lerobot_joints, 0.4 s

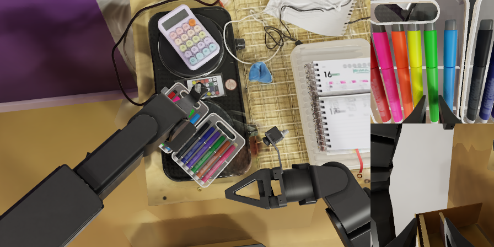R joints -36 19 20 -112 -111 -53 68, 395 -24 217, -1 97 -25, 0 -25 -97, 29. L joints 89 -18 -109 68 97 -1 -69, 548 76 84, 3 -4 -100, -76 -65 0, 13. Camera 385 66 899, 21 -3 -98, -12 -99 0
{"right_j1.pos": -35.7, "right_j2.pos": 19.4, "right_j3.pos": 20.4, "right_j4.pos": -112.4, "right_j5.pos": -111.0, "right_j6.pos": -52.6, "right_j7.pos": 67.8, "right_grip.pos": 29, "left_j1.pos": 88.8, "left_j2.pos": -17.9, "left_j3.pos": -108.6, "left_j4.pos": 67.5, "left_j5.pos": 96.6, "left_j6.pos": -0.6, "left_j7.pos": -69.5, "left_grip.pos": 13}

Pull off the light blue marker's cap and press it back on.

{"right_j1.pos": -35.7, "right_j2.pos": 19.4, "right_j3.pos": 20.4, "right_j4.pos": -112.4, "right_j5.pos": -111.0, "right_j6.pos": -52.6, "right_j7.pos": 67.8, "right_grip.pos": 30, "left_j1.pos": 91.8, "left_j2.pos": -23.4, "left_j3.pos": -107.0, "left_j4.pos": 78.9, "left_j5.pos": 96.6, "left_j6.pos": 4.4, "left_j7.pos": -67.2, "left_grip.pos": 15}
